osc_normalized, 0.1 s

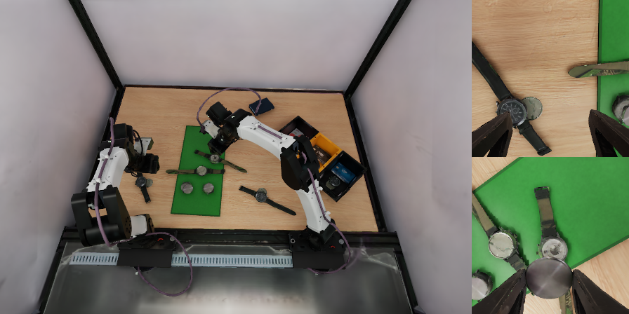R 338 75 98, 13 34 -93, 84 -54 -8, 39. L 247 323 96, 27 -15 -95, -8 -99 13, 65. Camera -203 19 972, 50 -2 -87, 1 -100 3

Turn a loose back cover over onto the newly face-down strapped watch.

[0.000, 0.004, -0.029, -0.014, 0.002, 0.006, 0.29, -0.007, 0.040, -0.048, 0.025, 0.063, 0.014, -0.42]
